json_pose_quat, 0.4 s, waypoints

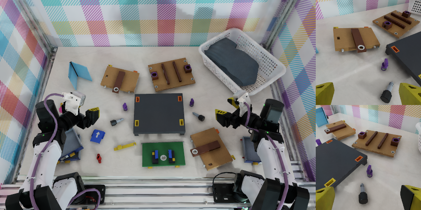R 289 -251 175, 71 63 -33, 65 -76 -5, 70. L 302 266 168, 77 -47 -42, -49 -87 6, 70. Camera -159 -6 967, 50 1 -87, -1 -100 -1
{"right": {"position": [0.289, -0.251, 0.175], "rotation": [0.219, -0.768, -0.271, -0.537], "gripper": 0.070}, "left": {"position": [0.302, 0.266, 0.168], "rotation": [0.163, 0.819, -0.200, 0.512], "gripper": 0.070}}

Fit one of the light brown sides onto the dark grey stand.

{"right": {"position": [0.259, -0.226, 0.186], "rotation": [0.282, -0.699, -0.347, -0.558], "gripper": 0.069}, "left": {"position": [0.259, 0.224, 0.188], "rotation": [0.284, 0.697, -0.349, 0.558], "gripper": 0.069}}
